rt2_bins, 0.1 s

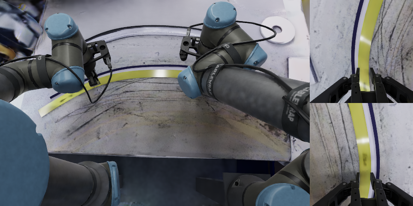R 451 -153 36, -1 -1 -100, 98 -20 -1, 31. L 413 262 38, 0 -1 -100, -91 -40 0, 31. Camera 75 -4 752, 32 4 -95, 4 -100 -2

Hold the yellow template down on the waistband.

0 127 125 133 130 132 113 255 129 144 140 116 122 137 190
